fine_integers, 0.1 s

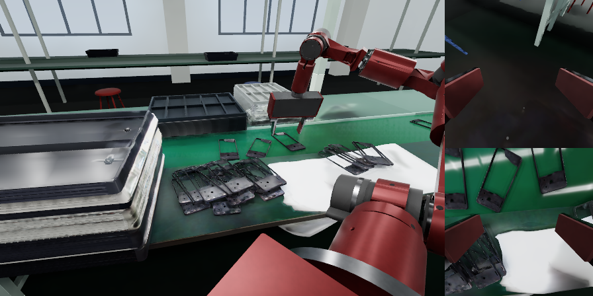R 364 -717 127, 20 -19 -96, -69 -73 0, 92. L 575 406 -357, 75 -2 -66, -2 -100 1, 91. Base. Head -48 30. Camera 67 -39 457, 58 -64 -50, -74 -67 0
36390,-71686,12737,27986,-11129,3877,9173,57466,40618,-35696,28497,-211,12943,9146,0,0,0,-8368,5225

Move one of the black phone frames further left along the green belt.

36401,-71683,12742,27986,-11129,3879,9169,57481,40612,-35709,28515,-234,12933,9139,767,-141,205,-8342,5214
